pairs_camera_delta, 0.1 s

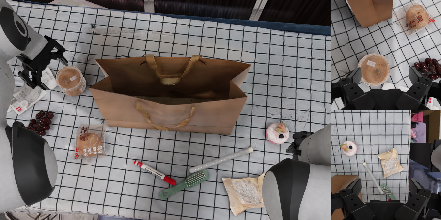R 286 139 791, -2 33 95, -14 93 -33, 85. L -327 -102 1035, 30 47 83, -54 80 -26, 85. Camera 1095, 0 -29 -96

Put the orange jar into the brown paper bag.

L: position x=-7 y=-18 z=+26 rotation rx=-1.3 ry=+3.0 rz=+0.2
